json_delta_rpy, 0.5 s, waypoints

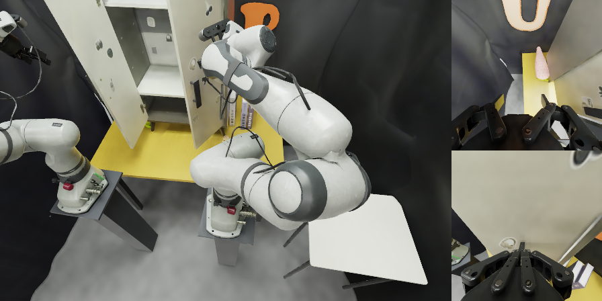R 381 -169 632, 51 68 -53, 80 -60 0, 0. L 347 541 585, 48 -2 -88, -1 -100 2, 88. Camera -384 -383 1105, 59 9 -80, 15 -99 0

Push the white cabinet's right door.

{"right": {"position": {"x": 28.6, "y": 62.6, "z": -0.6}, "rotation": {"roll": 0.2, "pitch": 0.3, "yaw": -8.7}}}
